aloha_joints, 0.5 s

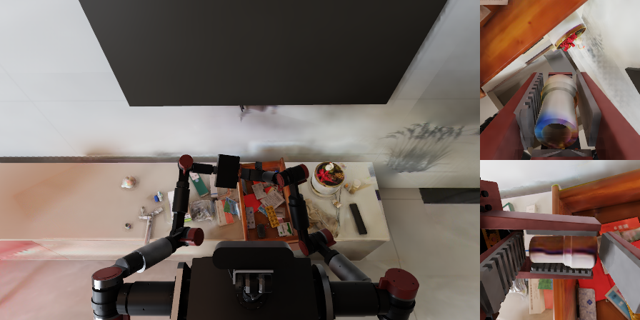R joints 147 -114 -99 -78 -1 99 25, 514 -14 230, 55 33 -77, 8 -94 -34, 52. L joints -130 -117 82 -68 -46 90 -74, 519 -18 220, 4 -96 -27, 83 -12 54, 23. Camera -102 19 1236, 57 1 -82, 0 -100 -1
[-2.263, -2.041, 1.433, -1.194, -0.805, 1.564, -1.288, 0.33, 2.564, -1.997, -1.724, -1.358, -0.010, 1.719, 0.429, 0.75]

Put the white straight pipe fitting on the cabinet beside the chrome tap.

[-2.268, -2.041, 1.435, -1.205, -0.805, 1.571, -1.302, 0.23, 2.583, -2.002, -1.717, -1.393, -0.012, 1.773, 0.431, 0.74]
